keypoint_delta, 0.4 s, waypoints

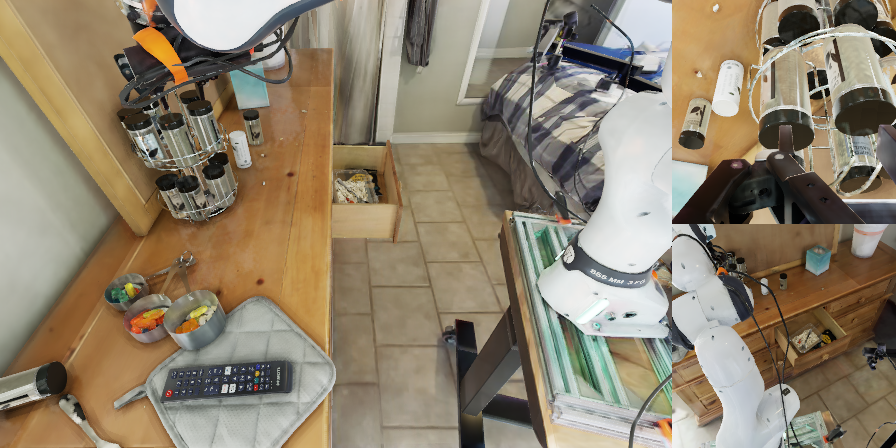R -260 214 539, -27 86 43, -84 1 -55, 56. Camera 485, -1 69 73, 100 2 0

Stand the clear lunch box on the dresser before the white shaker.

R620524613479503492511512469
